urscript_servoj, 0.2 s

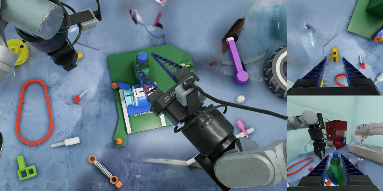R joints 112 -159 -73 -121 67 61 44, 423 -29 164, 76 65 5, 65 -76 -1, 44. L joints -62 33 -28 -65 53 93 121, 491 168 29, 9 -14 -99, -86 -51 -1, 55. Camera 155 -2 858, 27 -3 -96, -1 -100 3
servoj([1.9489, -2.7795, -1.2758, -2.1141, 1.1678, 1.0635, 0.7620]) # right
rq_move(146) # right
servoj([-1.0742, 0.5678, -0.4873, -1.1361, 0.9174, 1.6315, 2.1037]) # left
rq_move(118) # left

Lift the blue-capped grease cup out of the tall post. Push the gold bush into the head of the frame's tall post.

servoj([1.9327, -2.8082, -1.2924, -2.0772, 1.1441, 1.0482, 0.7638]) # right
rq_move(156) # right
servoj([-1.0712, 0.5649, -0.5249, -1.1004, 0.9305, 1.5864, 2.1097]) # left
rq_move(129) # left
